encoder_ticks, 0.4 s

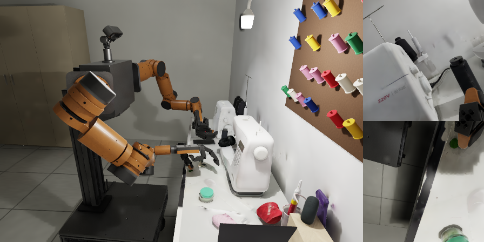R joints 134 -94 -18 55 -37 -94 -71, 441 -130 41, 18 -9 -98, -88 43 -21, 121, tips -94 -57 162, -157 -183 140, -133 -206 137, -37 -90 42, -19 -109 35. L joints -92 -71 -99 90 -86 -69 -18, 536 232 103, 93 17 -32, 23 -96 16, 53, tips -95 74 149, -105 127 153, -81 145 151, -37 91 42, -19 109 34. Camera 456 -1215 715, -10 93 -34, 99 10 0
3577,974,1845,2673,1632,976,1236,121,-94,-57,162,-157,-183,140,-133,-206,137,-37,-90,42,-19,-109,35,1004,1243,916,3077,1067,1267,1843,53,-95,74,149,-105,127,153,-81,145,151,-37,91,42,-19,109,34

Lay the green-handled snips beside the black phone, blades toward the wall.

3574,974,1841,2668,1631,977,1242,121,-94,-57,162,-157,-183,140,-133,-206,137,-38,-91,42,-19,-109,35,1004,1243,916,3077,1067,1267,1843,52,-95,73,150,-105,127,153,-81,145,151,-37,91,43,-19,109,34
